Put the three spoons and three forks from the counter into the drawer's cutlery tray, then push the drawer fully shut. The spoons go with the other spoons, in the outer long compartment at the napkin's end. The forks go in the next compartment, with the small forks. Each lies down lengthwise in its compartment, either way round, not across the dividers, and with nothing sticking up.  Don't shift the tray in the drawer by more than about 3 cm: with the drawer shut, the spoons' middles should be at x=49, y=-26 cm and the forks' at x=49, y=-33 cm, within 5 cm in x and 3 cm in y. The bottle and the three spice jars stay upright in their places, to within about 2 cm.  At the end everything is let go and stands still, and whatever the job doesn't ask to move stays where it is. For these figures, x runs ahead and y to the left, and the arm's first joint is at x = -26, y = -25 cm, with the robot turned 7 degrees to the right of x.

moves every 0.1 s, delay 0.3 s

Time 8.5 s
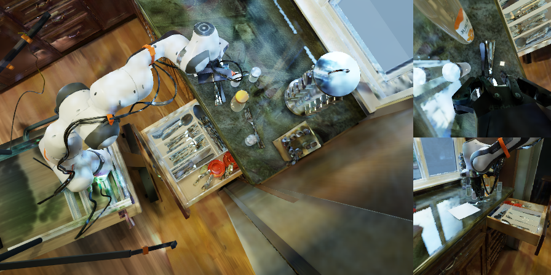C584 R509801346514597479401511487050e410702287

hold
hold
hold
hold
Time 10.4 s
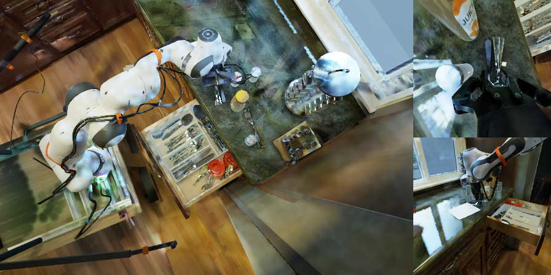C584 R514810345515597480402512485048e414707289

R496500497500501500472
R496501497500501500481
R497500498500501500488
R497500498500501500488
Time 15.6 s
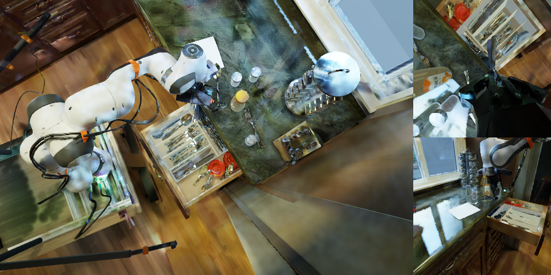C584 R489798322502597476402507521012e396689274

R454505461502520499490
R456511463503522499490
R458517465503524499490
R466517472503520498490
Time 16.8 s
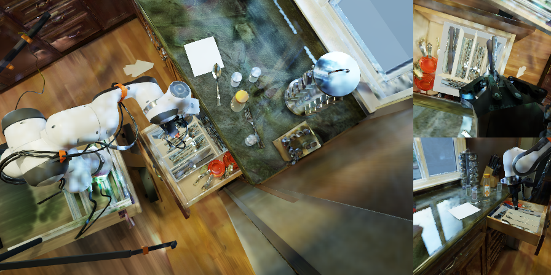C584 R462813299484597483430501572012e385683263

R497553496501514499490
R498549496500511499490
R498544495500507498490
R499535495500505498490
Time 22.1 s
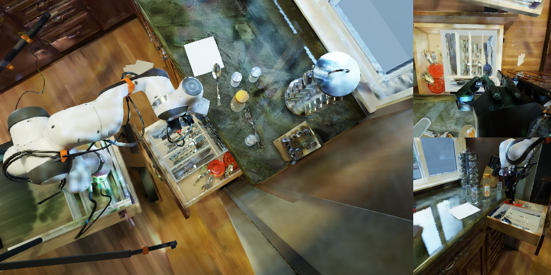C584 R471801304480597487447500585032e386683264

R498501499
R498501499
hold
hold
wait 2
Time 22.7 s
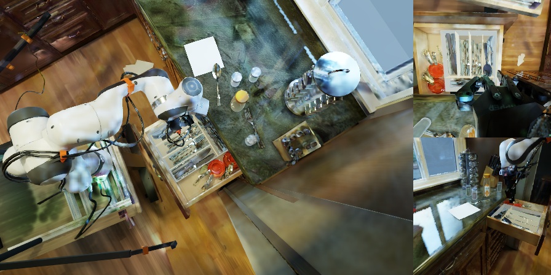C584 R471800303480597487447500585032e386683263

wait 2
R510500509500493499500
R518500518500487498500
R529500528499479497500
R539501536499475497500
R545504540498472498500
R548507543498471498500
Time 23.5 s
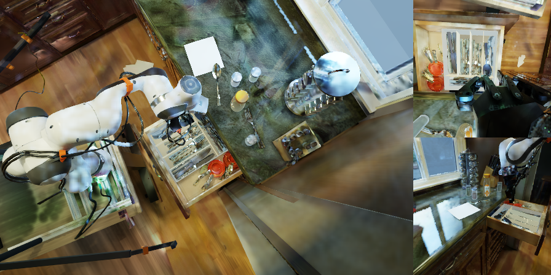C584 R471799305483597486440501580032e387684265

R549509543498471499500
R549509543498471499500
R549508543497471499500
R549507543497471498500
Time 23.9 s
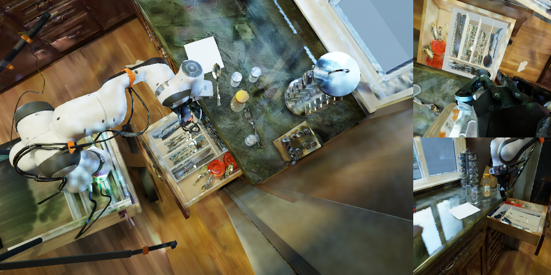C584 R480798314490598481423505564032e391686269

R548507544497471498500
R547507544497471499500
R536507533498478500500
R534508531498480500500
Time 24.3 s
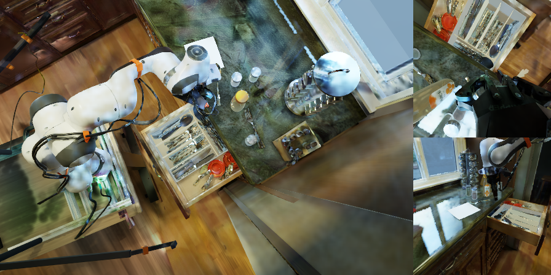C584 R491798324499597478409508541032e399690275

R531507528497481500500
R530506528497481499500
R524506524498486500500
R521507522498488500500
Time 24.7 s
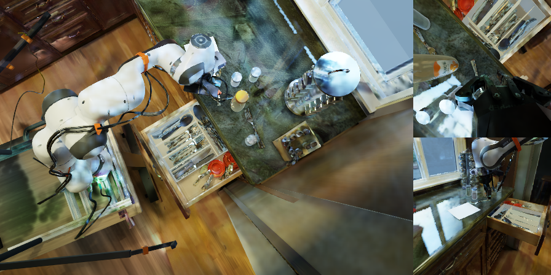C584 R500799333505597477403510520032e404695280

R519507520498489500500
R518507519498489500500
R517507518498490500500
R516508517498490500500
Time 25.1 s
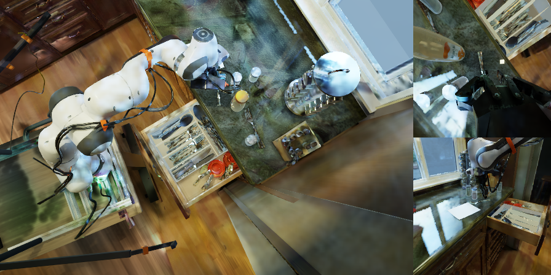C584 R506798338510597477401512506032e408698283

R515508516498491500500
R514508516498491500500
R514508516499491500500
R512508515499493501500
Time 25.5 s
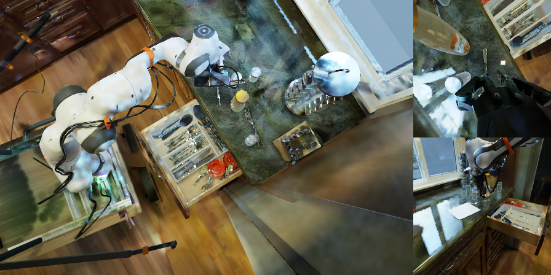C584 R508798340512597477401512500032e409700284

R510508512499495501500
R509508511499496500500
R507508509499496501500
R506508509499496501500
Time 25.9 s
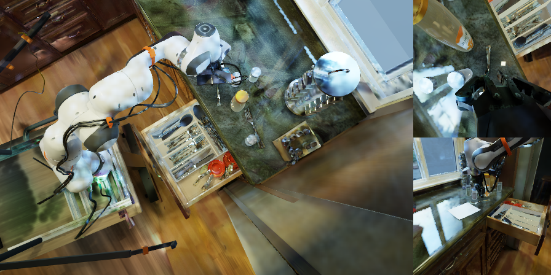C584 R510798342513596477401513495032e410701285

R506507509499497501500
R505507508
R504505505
R502503502
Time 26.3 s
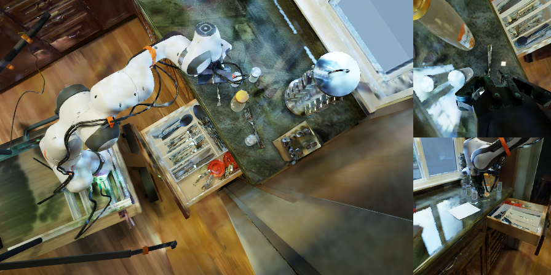C584 R511799343514596478401513493032e411702286

hold
R500497498
R499497497
R498498498
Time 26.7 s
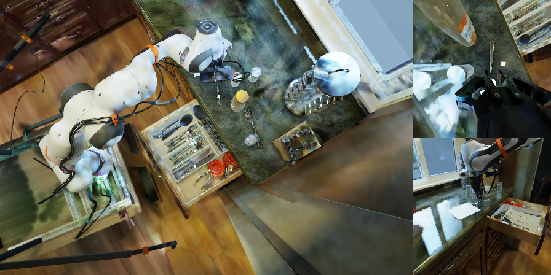C584 R512801345514596477401512491032e413704288

R498499498
R497499499
R497499499
R497499499
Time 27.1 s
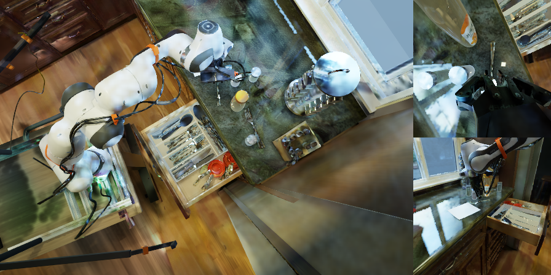C584 R513800345514596477401512492032e413705288

R497499499
R497499499
R497499499
R497499499
R497500499
R497500499
R497501499
R498501500
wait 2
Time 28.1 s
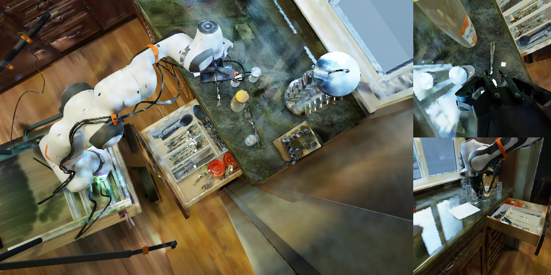C584 R512800345514596477401512492032e412704288

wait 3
R501509498
R502517496500501499500
R503523496
R504526499
R505524501
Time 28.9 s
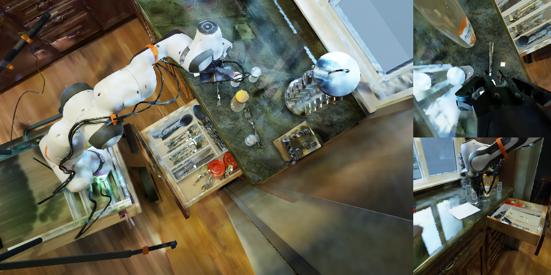C584 R511801344513596476401511492032e412704288

R506522504
R507516504
R508511505
R509508505501502498500
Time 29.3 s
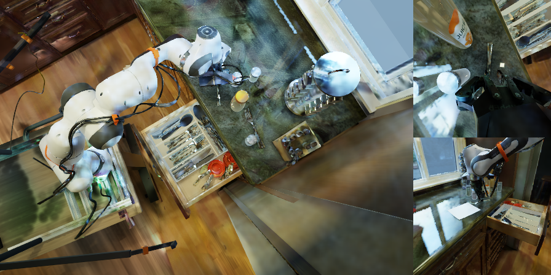C584 R510806342512596476401510491032e412704288

R509506505501502497500
R509506505501502497468
R508506505501502497468
R507506504500501498472
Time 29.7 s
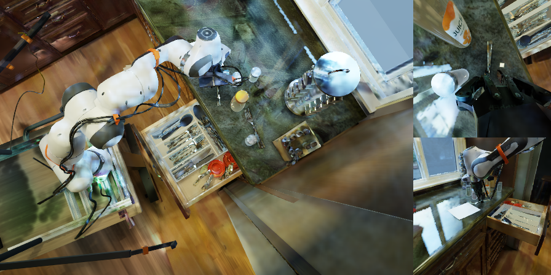C584 R510808342512596476401510491032e413705288

R506505503500501499481
R506502502499500499490
R505501501499500499494
R504501501499500499494
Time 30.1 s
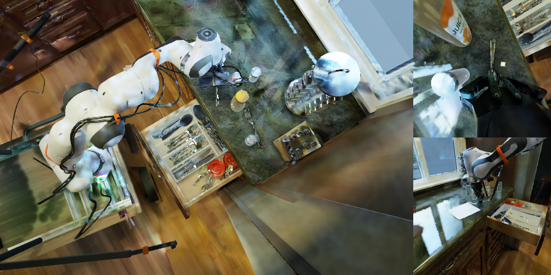C584 R511809343513596477401511493008e413705288

R503501500499499499494
R502501500
hold
hold
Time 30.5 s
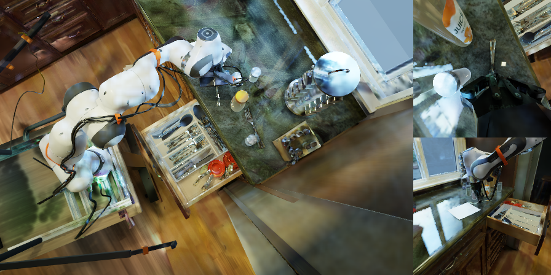C584 R512809343513596477401512493006e414706288

hold
R498489499
R497477498
R488461488
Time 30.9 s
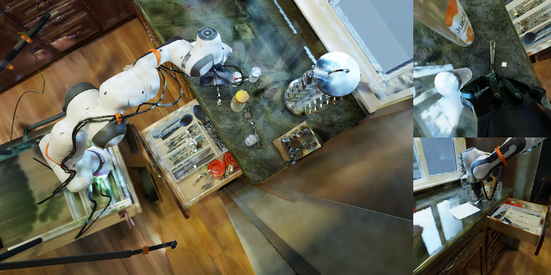C584 R513809343514596476401513493006e414706289

R477446477
R476450476
R476462477
R479477481
R482488484499499503494
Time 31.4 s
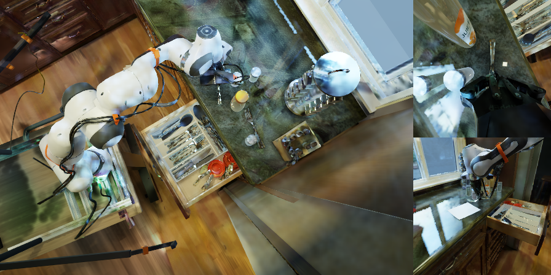C584 R513803343516596477401514493006e412704287

R485493486499499504494
R487493487499499503494
R489491489
R491491493
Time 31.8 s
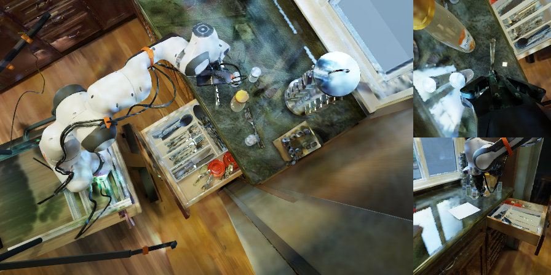C584 R510797341516596477401515494006e409700285

R493493497
R496497500
R498501503
R500504504
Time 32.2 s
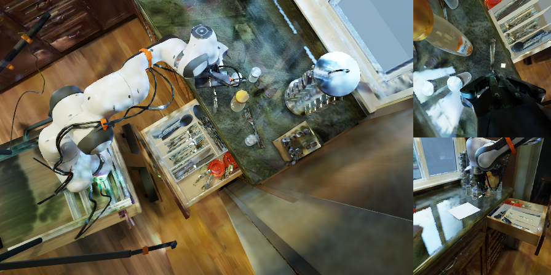C584 R508796337515596476401513493006e407698283

R500504504
R501503504
R502502504
R503502503
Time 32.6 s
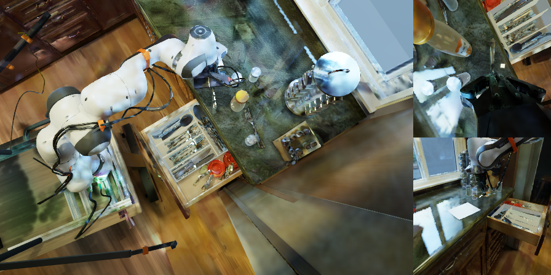C584 R507795337514596476401513492006e406697282

R503502502
R504502502
R504501502
R504501502
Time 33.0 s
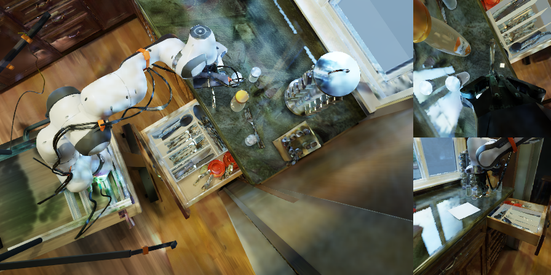C584 R506795337514596476401512493006e406697282

R504500503
R504499503
R503499503
R502499502
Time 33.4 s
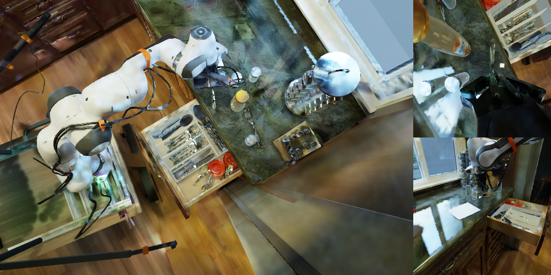C584 R506796337513596476401512493006e406697283

hold
hold
hold
hold
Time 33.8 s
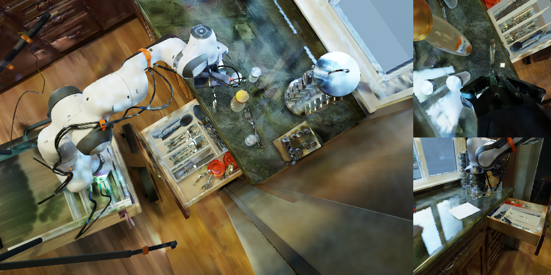C584 R507795338514596476401512493006e407698283

R489501491500504501494
R480502482501509501494
R469503472501514502494
R459503463500518502494
R453500459500519501494
R449499457500520501494
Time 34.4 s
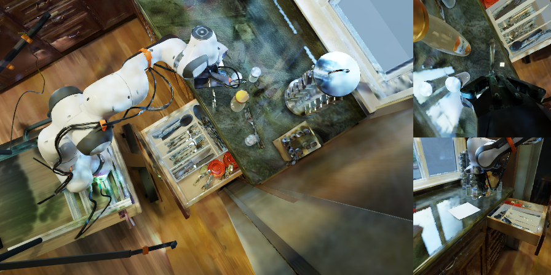C584 R506797336511597477401511497006e406697282

R447498456501520500494
R448499457501520500494
R449500456501520500494
R450501457501520499494
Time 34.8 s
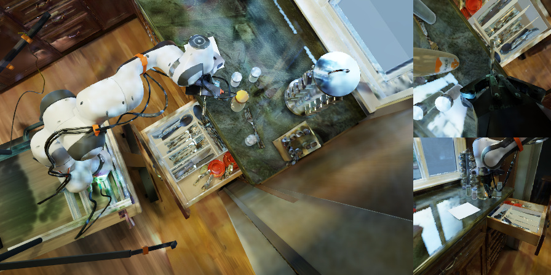C584 R497798329505597476401508512006e402693278

R451501458501520499494
R451503459502521499494
R451504459502521499494
R454505461502520499494
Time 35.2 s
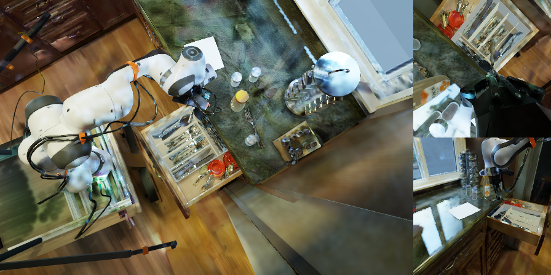C584 R484799317497597475405506531006e394687272

R456512463502522499494
R457518465502523499494
R465517472502520498494
R469525475502520498494
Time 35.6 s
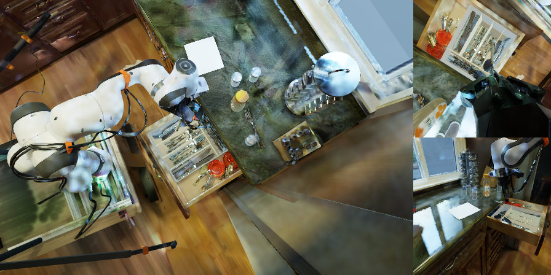C584 R473800308491597476412503548006e388684266

R472531478502522499494
R477528482501519499494
R482534485501519499494
R487540490501520499494
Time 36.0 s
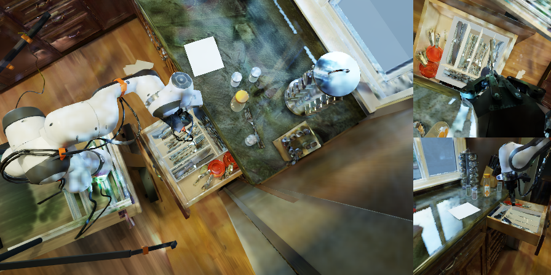C584 R466807302486597480422502563006e385683264

R489543493501520500494
R492549493500518500494
R494551494500516500494
R495550494499514500494
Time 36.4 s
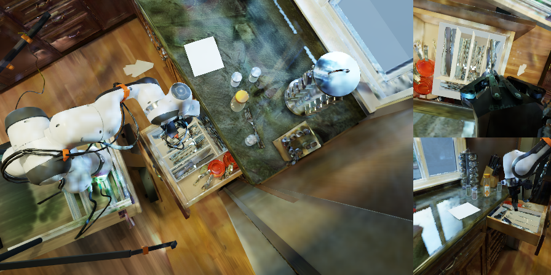C584 R462815299483597484432500574006e386683264

R495545495499510500494
R496539495499507499494
R496530495499505499494
R496523495499504499494
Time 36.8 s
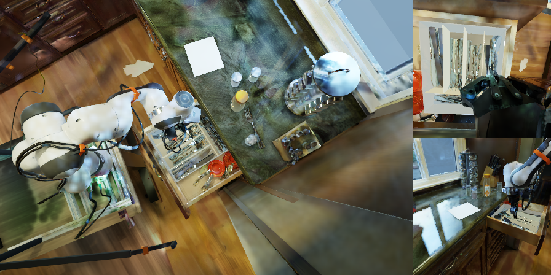C584 R462829299479597487442499582006e394686268

R497514495499504499494
R497507495499504498494
R498502496499503498514
R498500496499503498514
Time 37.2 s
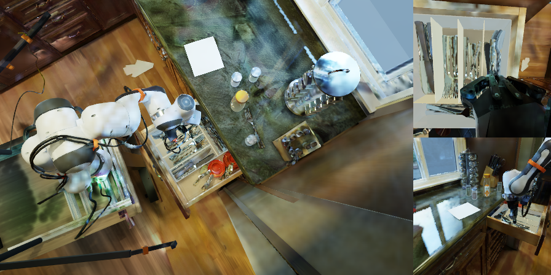C584 R461838299478597487444499583006e400689271

R497500496499503498513
R497500496499503498500
R497500495499503499500
R496500495
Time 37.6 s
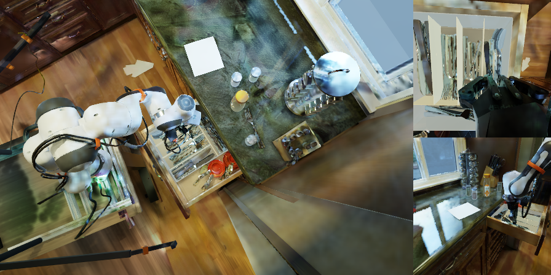C584 R461839299479597487444499583018e400690272

R496500496
R496499498
R497498500
R498497500
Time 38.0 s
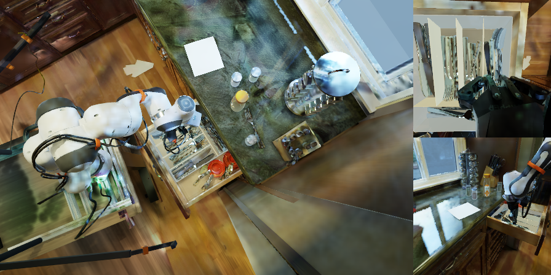C584 R461840298479597487447500585020e400690271

R499497500
R501486500
R503476500
R508461498500495500500
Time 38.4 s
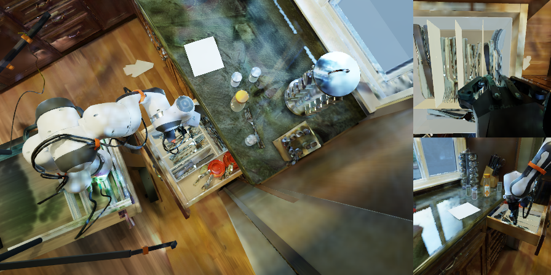C584 R461840298479597487447500585020e400690271

R511449495499490501500
R518438492498483502500
R525431490498477502500
R531431488499473502500
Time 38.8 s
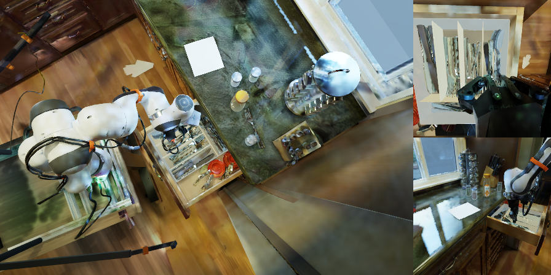C584 R462834298481597488446500584020e396688269

R534433487499472503500
R539441487498471503500
R544447488498471503500
R534466491497479504500
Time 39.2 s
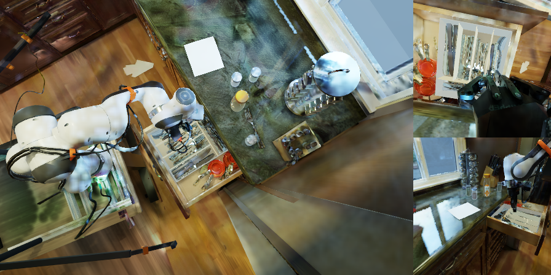C584 R470812296486598484428501570020e388684264

R522483493497487504500
R512496494497492504500
R508502495498495504500
R507503496498496504500
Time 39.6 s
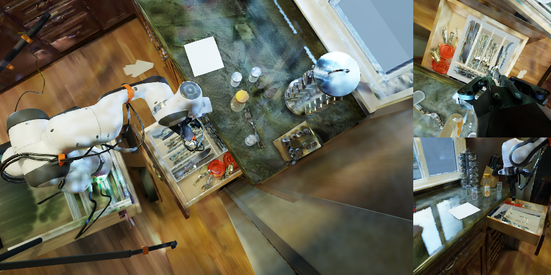C584 R478799295490598481416502555020e386683262

R507503496498496504500
R507502497498497504500
R506501499499498502500
R504500501
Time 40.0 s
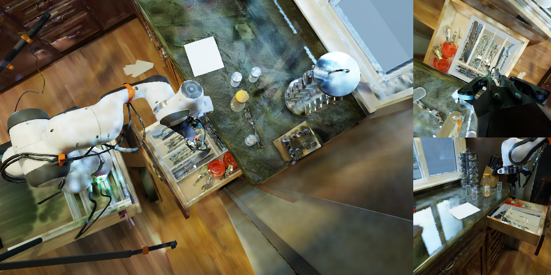C584 R479799294490597480414502552020e386683262

R501499502
R499499502
R498498501
R498499500
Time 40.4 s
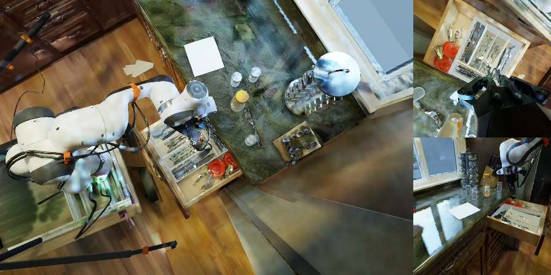C584 R481800293488597478413500550020e389684264

R498499499
R498499499
R498499499
R498499500
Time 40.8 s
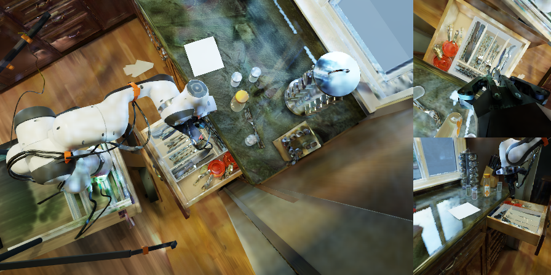C584 R481799293488597478413500550020e389684264

R498499500
R498499500
R498499500
R498499500
R498500500
R497501500
R497501499
R498501500
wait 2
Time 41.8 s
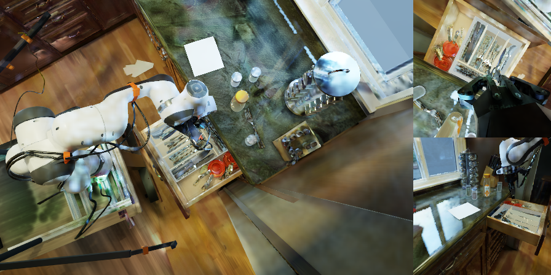C584 R481799293488597479413500549020e389684264

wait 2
R515497500500495500500
R528493499499490500500
R543490499499485500500
R554489498499483501500
R559491498499482502500
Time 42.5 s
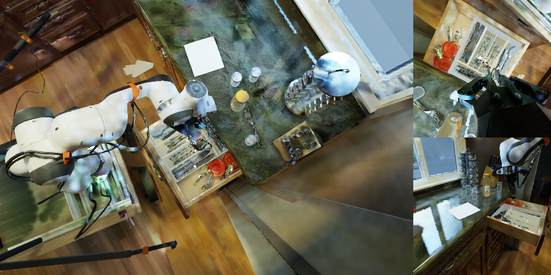C584 R481799293489597478412500548020e389684264

R548496497498486503500
R549497498498485503500
R551496498498484503500
R556493498498482502500
